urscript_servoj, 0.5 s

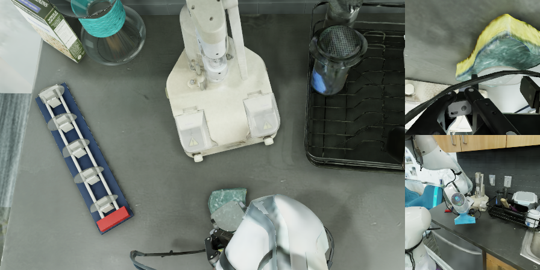R joints 48 -4 -48 -156 118 158 -149, 444 31 43, 56 37 -74, -55 83 0, 56. Camera 323 -10 888, 31 11 -95, 3 -99 -10
servoj([0.8319, -0.0691, -0.8326, -2.7261, 2.0661, 2.7525, -2.5964])
rq_move(95)

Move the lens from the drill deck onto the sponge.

servoj([0.8324, -0.0775, -0.8328, -2.7253, 2.0450, 2.7594, -2.5829])
rq_move(21)
